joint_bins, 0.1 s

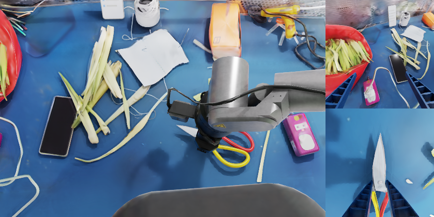R joints -90 -56 96 -111 97 -65 103, 321 -133 32, -1 0 -100, 91 -42 0, 27. L joints 17 50 54 -122 -86 -78 -67, 334 413 245, 74 -31 -60, -37 -93 3, 101. Camera 134 3 779, 35 -3 -94, -7 -100 0

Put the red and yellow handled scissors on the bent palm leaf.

130 127 125 128 128 126 127 0 128 128 128 128 128 128 128 255
